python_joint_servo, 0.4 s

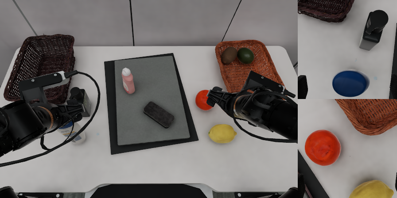R joints 28 77 -38 -36 39 84, 280 -244 142, 48 -12 -87, -44 -89 -11, 100. L joints -42 64 -40 31 60 -74, 222 247 195, 46 19 -87, 35 -94 -2, 92. Camera -3 2 688, 49 0 -87, 0 -100 0
right.servo_j([0.493, 1.336, -0.662, -0.624, 0.684, 1.459])
right.gripper.move(0.100)
left.servo_j([-0.725, 1.121, -0.699, 0.537, 1.050, -1.292])
left.gripper.move(0.092)

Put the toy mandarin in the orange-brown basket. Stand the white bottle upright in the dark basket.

right.servo_j([0.486, 1.605, -0.843, -0.640, 0.688, 1.507])
left.servo_j([-0.726, 1.119, -0.700, 0.543, 1.035, -1.301])
left.gripper.move(0.091)
